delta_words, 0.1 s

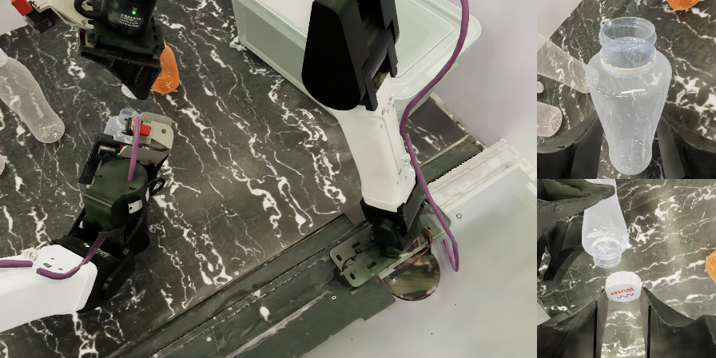R -190 509 423, -45 86 -24, -26 13 96, 30. L -241 614 365, -24 23 94, 84 54 8, 46. Camera 705, 0 88 47, 100 0 0

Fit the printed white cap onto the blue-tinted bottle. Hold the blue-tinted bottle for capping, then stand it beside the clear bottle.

R right 4 up 11 near 11 tipnear 1 ccw 2 tipleft 1 close 11 L right 7 up 29 away 17 tipaway 6 cw 1 tipright 1 close 10
